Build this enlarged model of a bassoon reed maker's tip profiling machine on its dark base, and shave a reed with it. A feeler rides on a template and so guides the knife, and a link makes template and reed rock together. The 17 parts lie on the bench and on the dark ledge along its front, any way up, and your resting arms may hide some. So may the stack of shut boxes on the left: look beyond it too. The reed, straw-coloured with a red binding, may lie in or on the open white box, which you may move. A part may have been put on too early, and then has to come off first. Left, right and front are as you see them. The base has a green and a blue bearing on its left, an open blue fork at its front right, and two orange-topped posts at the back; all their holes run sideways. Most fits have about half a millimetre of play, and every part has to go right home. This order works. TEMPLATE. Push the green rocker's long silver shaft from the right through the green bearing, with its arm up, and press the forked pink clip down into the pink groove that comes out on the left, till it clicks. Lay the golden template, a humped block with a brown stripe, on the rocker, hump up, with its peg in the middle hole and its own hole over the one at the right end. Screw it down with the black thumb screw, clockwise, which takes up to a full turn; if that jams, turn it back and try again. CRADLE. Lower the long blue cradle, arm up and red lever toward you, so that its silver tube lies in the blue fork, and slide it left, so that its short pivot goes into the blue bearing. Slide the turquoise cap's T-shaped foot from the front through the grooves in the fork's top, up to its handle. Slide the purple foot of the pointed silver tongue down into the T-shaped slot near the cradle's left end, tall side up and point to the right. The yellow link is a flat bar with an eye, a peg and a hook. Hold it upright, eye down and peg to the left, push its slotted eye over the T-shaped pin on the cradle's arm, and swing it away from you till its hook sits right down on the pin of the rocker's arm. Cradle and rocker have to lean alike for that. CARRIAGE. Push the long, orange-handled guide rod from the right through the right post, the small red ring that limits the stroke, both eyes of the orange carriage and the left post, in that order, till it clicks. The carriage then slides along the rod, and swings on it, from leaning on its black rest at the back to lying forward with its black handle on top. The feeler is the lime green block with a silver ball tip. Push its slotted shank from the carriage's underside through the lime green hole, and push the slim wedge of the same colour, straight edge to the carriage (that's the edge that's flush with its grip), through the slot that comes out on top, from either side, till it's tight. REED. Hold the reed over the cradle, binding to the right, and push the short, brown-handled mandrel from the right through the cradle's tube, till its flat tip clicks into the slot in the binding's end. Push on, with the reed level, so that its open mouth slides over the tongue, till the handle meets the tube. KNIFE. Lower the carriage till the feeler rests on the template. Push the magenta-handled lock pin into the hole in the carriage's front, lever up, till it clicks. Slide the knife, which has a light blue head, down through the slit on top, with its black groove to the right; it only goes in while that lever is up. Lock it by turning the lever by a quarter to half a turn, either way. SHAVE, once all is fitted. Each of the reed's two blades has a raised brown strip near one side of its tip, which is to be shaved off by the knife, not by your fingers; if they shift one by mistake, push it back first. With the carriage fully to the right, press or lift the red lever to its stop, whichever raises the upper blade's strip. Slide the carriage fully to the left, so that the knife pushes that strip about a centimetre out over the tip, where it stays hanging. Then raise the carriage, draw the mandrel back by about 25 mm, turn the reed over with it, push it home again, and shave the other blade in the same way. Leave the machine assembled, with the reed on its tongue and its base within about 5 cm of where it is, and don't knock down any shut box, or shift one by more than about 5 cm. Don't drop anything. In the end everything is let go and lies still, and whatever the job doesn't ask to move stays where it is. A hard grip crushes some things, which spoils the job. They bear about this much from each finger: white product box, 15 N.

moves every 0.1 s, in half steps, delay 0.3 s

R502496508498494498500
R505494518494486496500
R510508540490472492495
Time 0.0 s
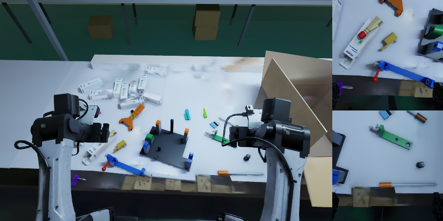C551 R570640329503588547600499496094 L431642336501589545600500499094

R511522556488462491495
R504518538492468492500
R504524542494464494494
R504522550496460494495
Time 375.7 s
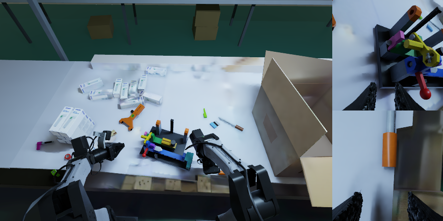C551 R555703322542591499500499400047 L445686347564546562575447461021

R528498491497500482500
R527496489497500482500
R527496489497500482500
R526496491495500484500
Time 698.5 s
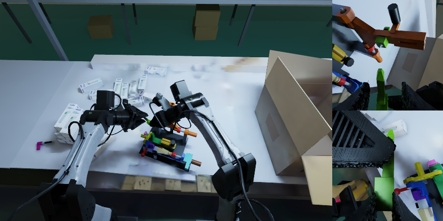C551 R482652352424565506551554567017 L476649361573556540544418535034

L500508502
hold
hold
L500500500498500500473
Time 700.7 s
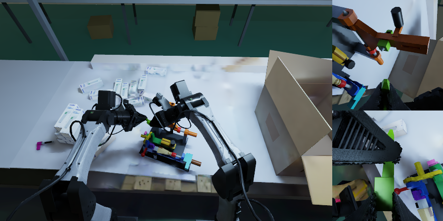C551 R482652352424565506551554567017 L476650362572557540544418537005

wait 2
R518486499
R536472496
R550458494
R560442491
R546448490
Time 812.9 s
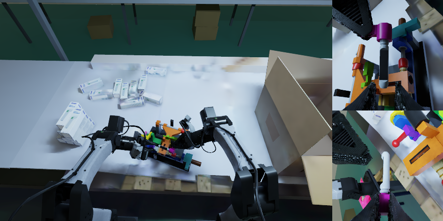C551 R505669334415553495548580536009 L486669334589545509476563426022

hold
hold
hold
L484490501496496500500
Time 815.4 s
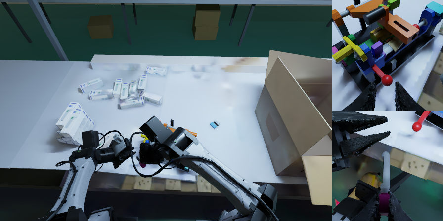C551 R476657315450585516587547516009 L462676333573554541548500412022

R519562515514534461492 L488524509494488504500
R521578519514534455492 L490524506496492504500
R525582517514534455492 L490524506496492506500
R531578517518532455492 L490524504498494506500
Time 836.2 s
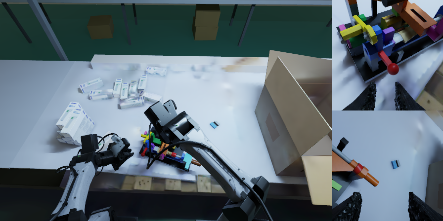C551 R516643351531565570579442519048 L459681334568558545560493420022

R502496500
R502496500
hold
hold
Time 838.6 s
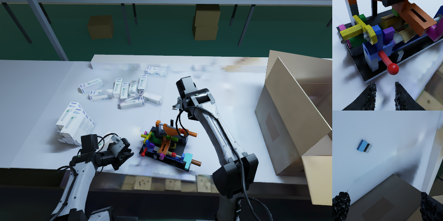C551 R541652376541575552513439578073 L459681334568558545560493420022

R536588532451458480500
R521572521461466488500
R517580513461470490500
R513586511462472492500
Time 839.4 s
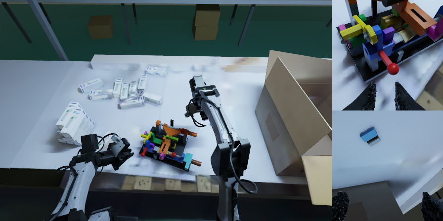C551 R554670387542582538477469592074 L459681334568558545560493420022

R516602507466478498500
R512592505470480499500
R510582504472482501500
R506570502476484501500
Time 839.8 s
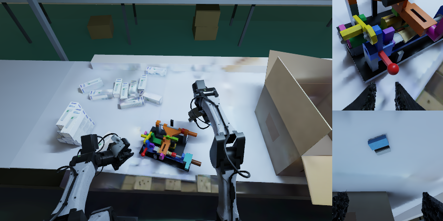C551 R558684390543586528468486594074 L459681334568558545560493420022

R504562498480488503500
R504558494484492503500
R502554492486494503500
R504556490484494503500
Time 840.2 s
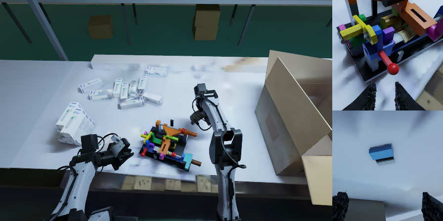C551 R561693392542588523461495592074 L459681334568558545560493420022

R503564484482496503500
R503568482480496503500
R503570480480496503500
R501568478480496503500
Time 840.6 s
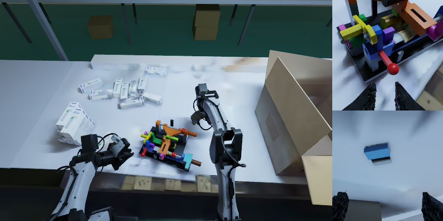C551 R562694394541588524459494591074 L459681334568558545560493420022

R499564476480496503500
R497558476480498503500
R497556476480498503500
R497554474480498503500
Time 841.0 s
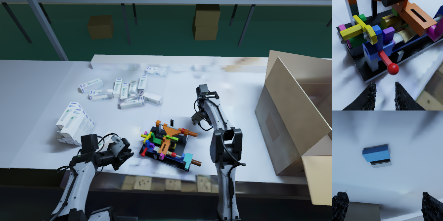C551 R563696395541588524459494591074 L459681334568558545560493420022

R497550476482498503500
R497540478484498503500
R497528482488500503500
R499516486492500500500
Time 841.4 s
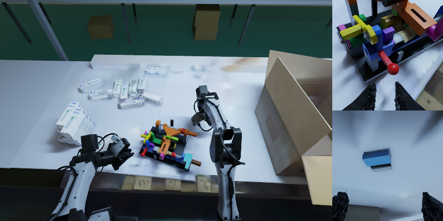C551 R563699394541588522458496591074 L459681334568558545560493420022

R499506488
R502502490
R502498494
R500498496
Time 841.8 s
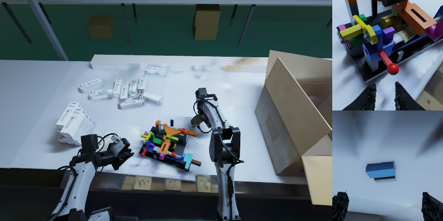C551 R562703393540590519458500591074 L459681334568558545560493420022

hold
hold
hold
hold
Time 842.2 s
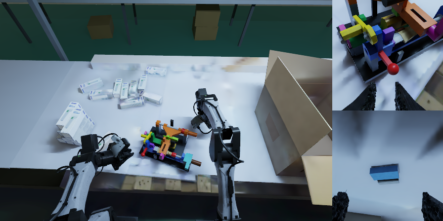C551 R563704392540590517458501591074 L459681334568558545560493420022

hold
R506510504500500502500
R514522505
R520534507498500504493
R522544509498498504493
R519546513500498504494
R513540515
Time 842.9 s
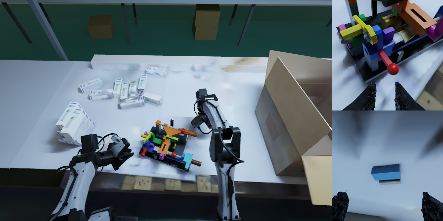C551 R564704391540590516458502591073 L459681334568558545560493420022

R507534520504496504500
R505528520506496504500
R503522518506498504500
R505522516
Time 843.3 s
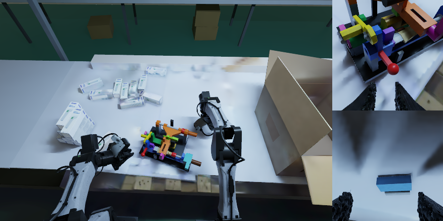C551 R567710391539591513459505591066 L459681334568558545560493420022

R505520518
R505522516
R503522514
R503520512
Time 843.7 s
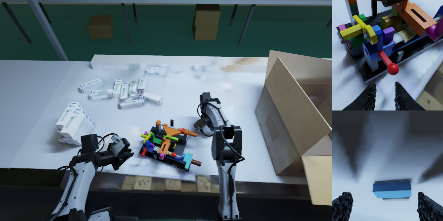C551 R568713392538591514458504591066 L459681334568558545560493420022

R503518512
R503516512
R503514512
R500512510
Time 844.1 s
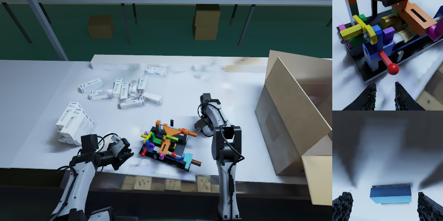C551 R568714392538591514458503591066 L459681334568558545560493420022

R500510510
R500510510
R500508508
R500506506
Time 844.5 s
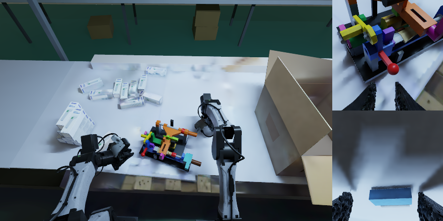C551 R569715393538591514458503591066 L459681334568558545560493420022

R500502504
R500500502
hold
hold
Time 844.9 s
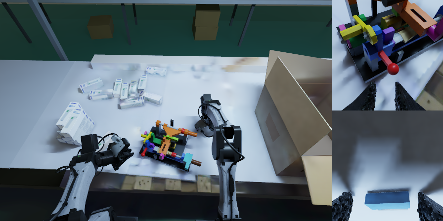C551 R569716393538591516458502591066 L459681334568558545560493420022

hold
hold
R500500498500500500474
R500500498500500500474
R500500500500500500486
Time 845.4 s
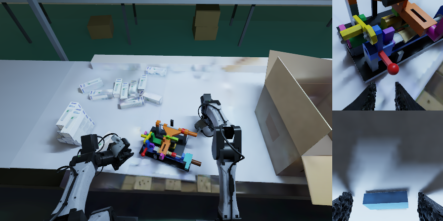C551 R569716394538591516458501591066 L459681334568558545560493420022

hold
hold
hold
R500500498498500500460
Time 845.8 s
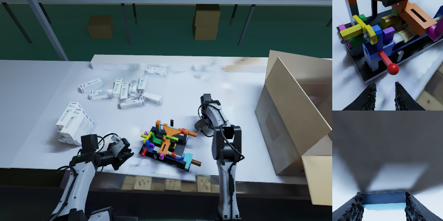C551 R569716394538591517458501591042 L459681334568558545560493420022

R500498498498500500460
R500498498498500500460
R500498498498500500460
R500498498498500500460
hold
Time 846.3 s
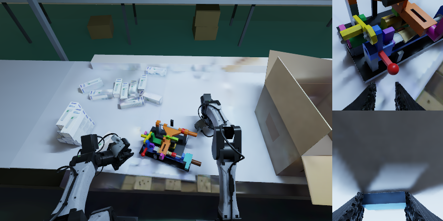C551 R569716394538591517458501591042 L459681334568558545560493420022

hold
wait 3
R500486498
R500474496
R498448496
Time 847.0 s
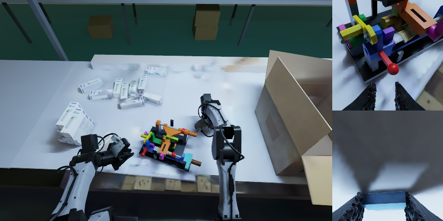C551 R569716394538591516458502591042 L459681334568558545560493420022

R498420498506502500490
R493392516522508505490
R489376529537514510490
R484358539549520514490
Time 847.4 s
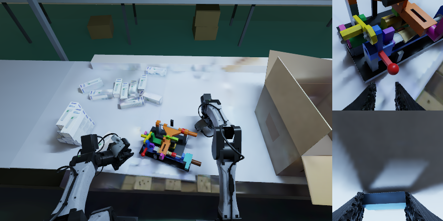C551 R569715392537592513458504590042 L459681334568558545560493420022

R482338549561524517490
R486358545553520513490
R484360547557520515490
R482364549559522519490
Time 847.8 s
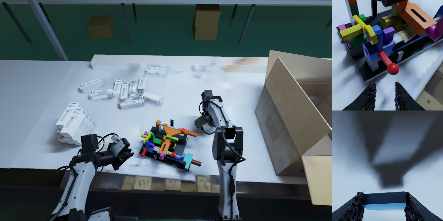C551 R568707393535592517462497592042 L459681334568558545560493420022

R476352549565522523490
R470338548569522527490
R474364537557516521490
R462364532555514527490
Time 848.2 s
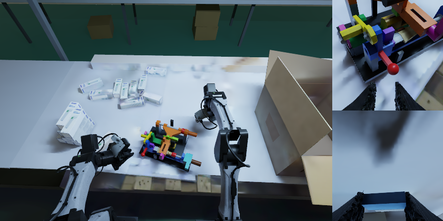C551 R566694397531590529471480594042 L459681334568558545560493420022

R449366527554512531490
R431354517556510539490
R441366515550508532490
R424356512552504536490
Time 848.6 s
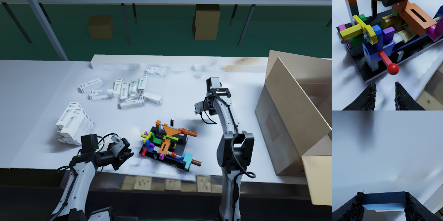C551 R564681400526586543481461590042 L459681334568558545560493420022

R408352502550500542490
R424378502544498536490
R414366494544496540490
R403358483544494544490
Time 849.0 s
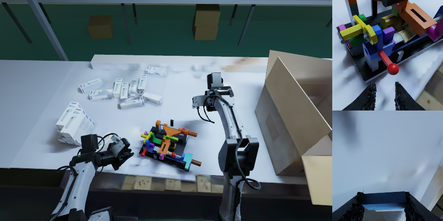C551 R557669400516583554491447584042 L459681334568558545560493420022

R419376488538494538490
R407364479538490542490
R398362467536488546490
R419380472534490538490
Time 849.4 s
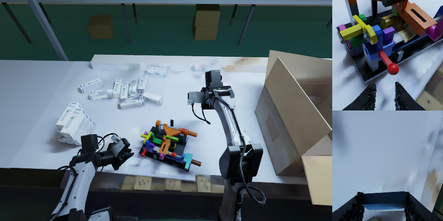C551 R547660397503579561499439579042 L459681334568558545560493420022

R406372459532488542490
R412376458530486543490
R410378452528486545490
R411382446526484543490
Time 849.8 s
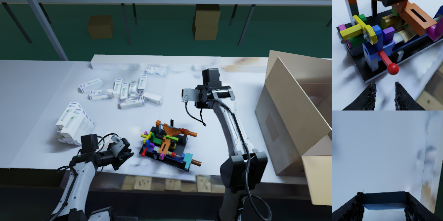C551 R536650392488575565505435576042 L459681334568558545560493420022

R432396461526488535490
R434398457524486535490
R432402451522486537490
R425400444522484537490
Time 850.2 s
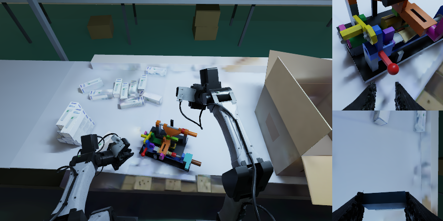C551 R525642385474570566511434574042 L459681334568558545560493420022

R433400449522486533490
R442400453524486533490
R452410458520488531490
R456416460519490529490
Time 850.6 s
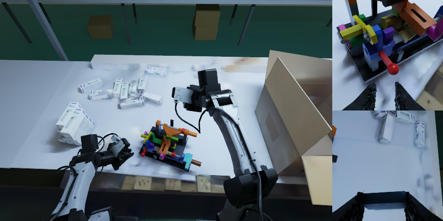C551 R518637379463567564514436576042 L459681334568558545560493420022

R456418462519490527490
R460422464519490525490
R464422468521492523490
R469424471521492521490
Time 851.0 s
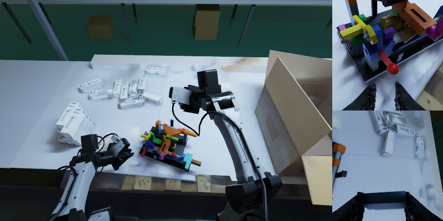C551 R513633374455564562517438576042 L459681334568558545560493420022

R469426473521492521490
R469426473521492521490
R469426471521492521490
R473426475523494519490
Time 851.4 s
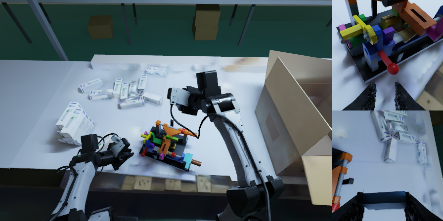C551 R510632371450563560518440578042 L459681334568558545560493420022

R477426481523494517490
R481428485523496517490
R481430487523496515490
R481430489523496515490
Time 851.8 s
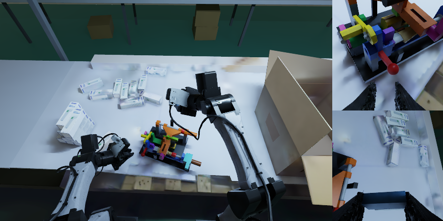C551 R509631369448562559518441579041 L459681334568558545560493420022

R481430489525496515490
R484434491523496513490
R488448497521498511490
R492468506514500507490
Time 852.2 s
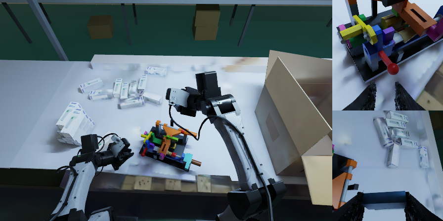C551 R508630368447561559519441578041 L459681334568558545560493420022

R497490512508500504490
R499502512
R500506508
R500508506
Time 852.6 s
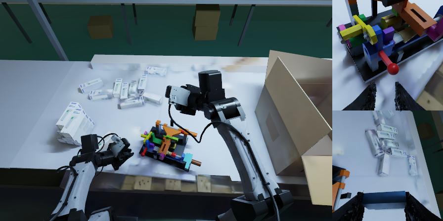C551 R506622366443552563521435573041 L459681334568558545560493420022

R502510504
R502510504
R502508502
R502506502
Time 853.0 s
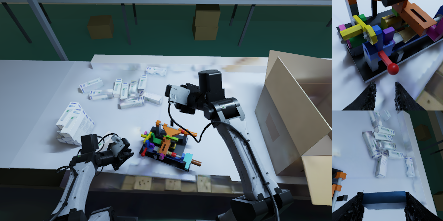C551 R506621367442550564522434572041 L459681334568558545560493420022

R502506502
R502506502
R502506502
R502506502
R500506502
R500506502
R500506502
R502504502
R502504502
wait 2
R483494473494494508490
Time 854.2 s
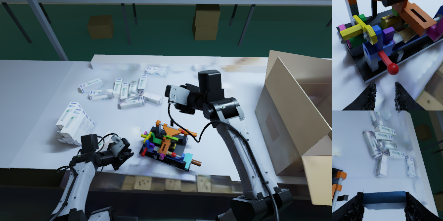C551 R506622367442551564522434572041 L459681334568558545560493420022

R465486448491488516490
R457482432489484523490
R450478412483480531490
R449468400482480537490
R460462416488484535490
